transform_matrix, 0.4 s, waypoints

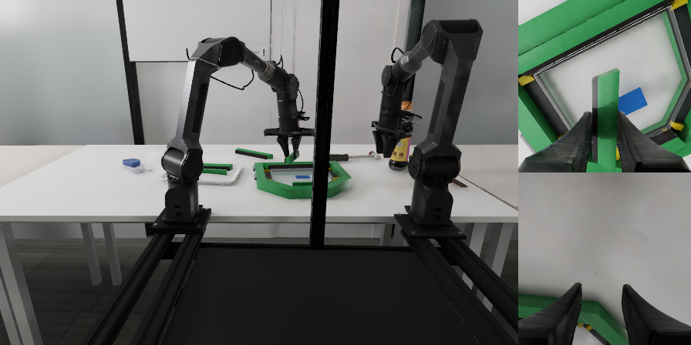R 249 -265 113, 0 3 -100, -98 -17 -1, 37. L 283 17 98, 8 -11 -99, -37 -93 8, 22. Camera -757 90 386, 95 3 -32, 3 -100 -1
right matrix: 0.174 -0.985 0.004 0.249 -0.984 -0.174 0.029 -0.265 -0.028 -0.009 -1.000 0.113; gripper: 0.037
left matrix: 0.927 -0.368 0.077 0.283 -0.359 -0.927 -0.113 0.017 0.113 0.077 -0.991 0.098; gripper: 0.022

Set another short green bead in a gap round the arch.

right matrix: 0.204 -0.979 -0.010 0.234 -0.979 -0.204 0.003 -0.286 -0.005 0.009 -1.000 0.117; gripper: 0.038
left matrix: 0.866 -0.497 0.047 0.241 -0.484 -0.859 -0.166 -0.091 0.123 0.121 -0.985 0.078; gripper: 0.009
